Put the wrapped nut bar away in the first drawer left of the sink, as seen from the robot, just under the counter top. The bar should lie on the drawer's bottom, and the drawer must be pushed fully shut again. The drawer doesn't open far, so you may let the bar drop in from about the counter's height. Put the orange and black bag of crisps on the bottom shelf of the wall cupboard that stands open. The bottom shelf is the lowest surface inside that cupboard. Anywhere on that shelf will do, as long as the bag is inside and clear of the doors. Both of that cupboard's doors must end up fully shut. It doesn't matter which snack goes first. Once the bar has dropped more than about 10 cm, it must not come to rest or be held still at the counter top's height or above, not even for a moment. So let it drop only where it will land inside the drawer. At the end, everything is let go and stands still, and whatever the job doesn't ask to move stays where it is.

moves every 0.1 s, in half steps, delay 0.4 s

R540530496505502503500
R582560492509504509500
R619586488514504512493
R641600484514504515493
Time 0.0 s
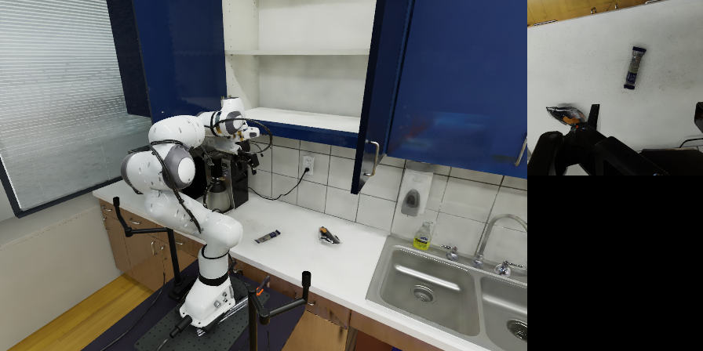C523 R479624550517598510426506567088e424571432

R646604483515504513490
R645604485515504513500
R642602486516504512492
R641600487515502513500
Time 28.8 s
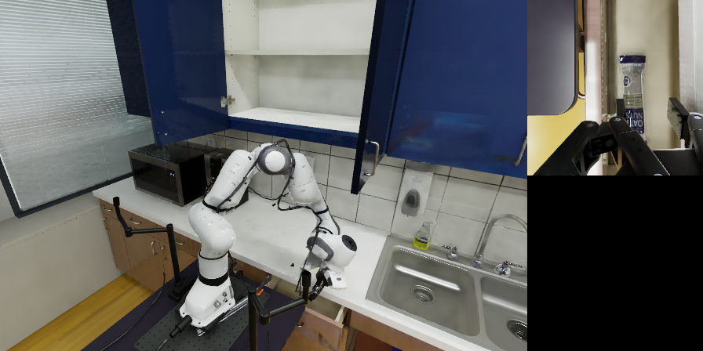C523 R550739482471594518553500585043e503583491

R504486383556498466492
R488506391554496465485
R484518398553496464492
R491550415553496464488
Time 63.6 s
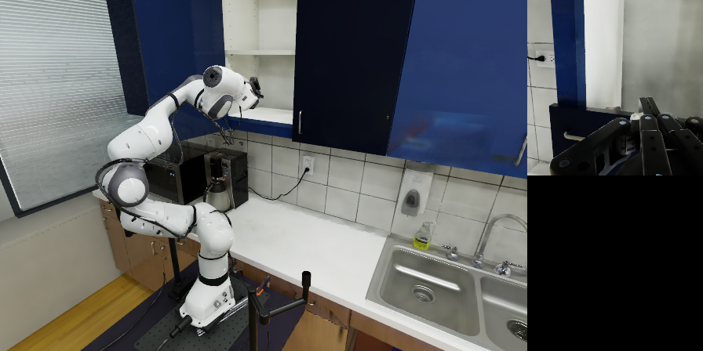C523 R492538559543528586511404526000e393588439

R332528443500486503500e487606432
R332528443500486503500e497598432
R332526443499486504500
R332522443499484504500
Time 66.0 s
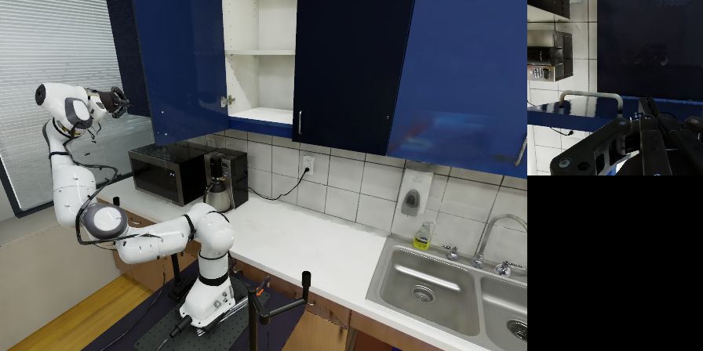C523 R355545562544520588508402519000e376620437

R491492467494496505500
R496494475495496504500
R498496486
R502500497
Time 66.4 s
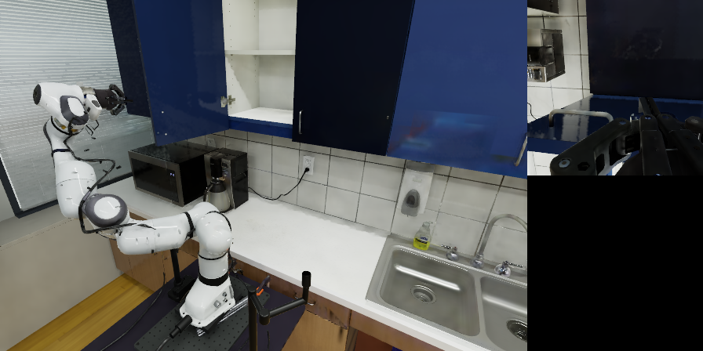C523 R351543567549518586508402516000e373618446

R502502504
R504504505
R501502506
R501502506
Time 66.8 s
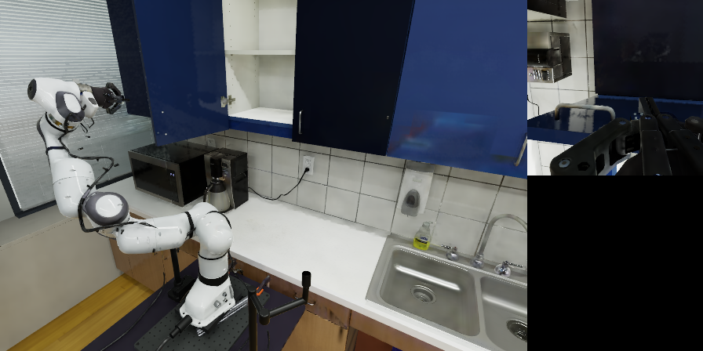C523 R350542563546522586510402519000e375615444

R501502506
R500502503
hold
hold
hold
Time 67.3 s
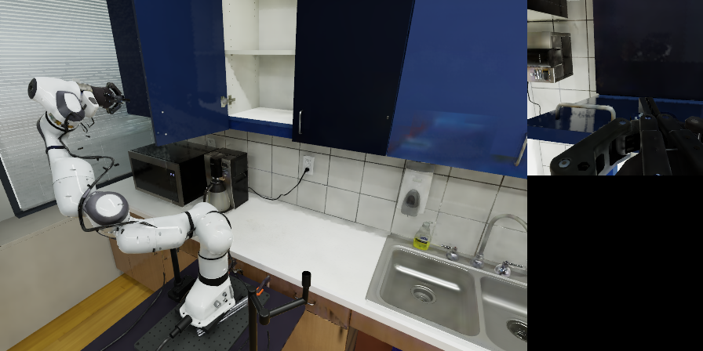C523 R351542563546522586511402519000e375615444

hold
hold
hold
R504496501
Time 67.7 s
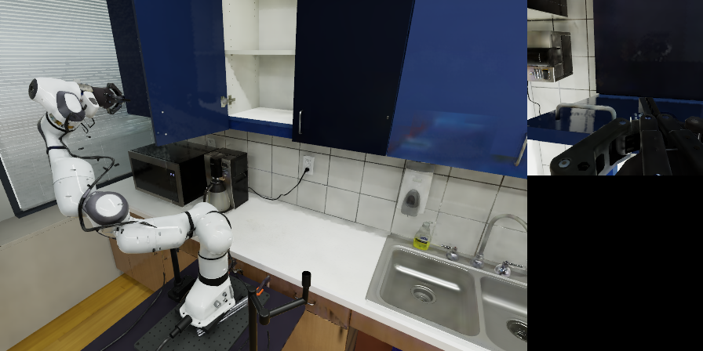C523 R351543563546522586511402519000e375615444

R503496500
R503496500
R503496500
R532498525505518496500
R562498551506538495500
R587500574510556493500
R595502587512564494500
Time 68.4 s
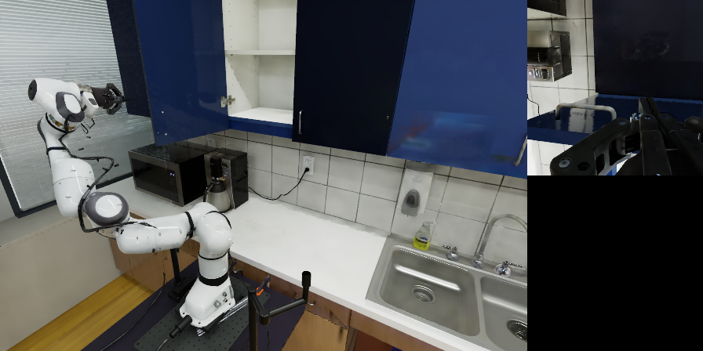C523 R350543563547521586510402519000e374615445

R594502586513566492500e489488637
R589504578513564492500
R572502534511546498500
R556500493508526503500
